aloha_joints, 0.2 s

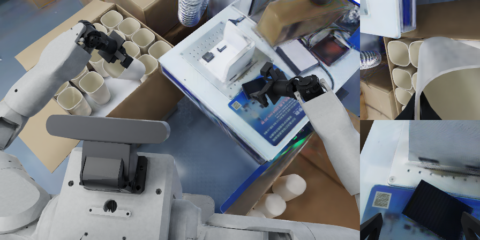R joints -2 -74 12 108 -40 -31 42, 539 -344 91, 40 57 -72, 84 -55 4, 89. L joints 46 49 -45 -105 -26 1 78, 621 186 135, 34 -28 -90, -69 57 -44, 4. Camera 34 -129 950, 37 8 -93, 10 -99 -4
[0.798, 0.856, -0.779, -1.831, -0.451, 0.016, 1.367, 0.04, -0.032, -1.289, 0.217, 1.889, -0.705, -0.543, 0.734, 0.99]

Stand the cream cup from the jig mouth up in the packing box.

[0.807, 0.856, -0.786, -1.800, -0.448, 0.010, 1.392, 0.00, -0.032, -1.289, 0.217, 1.889, -0.705, -0.543, 0.734, 1.00]
